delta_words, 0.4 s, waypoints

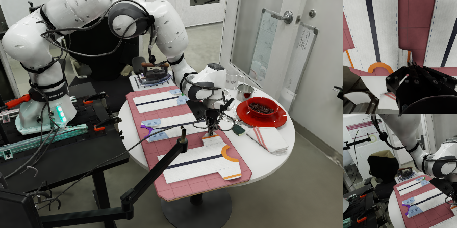R 183 835 990, 2 100 0, -28 1 96, 4. Camera 894, 0 59 81, 100 0 0

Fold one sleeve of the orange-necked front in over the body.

R right 1 up 33 near 42 tipleft 1 close 4
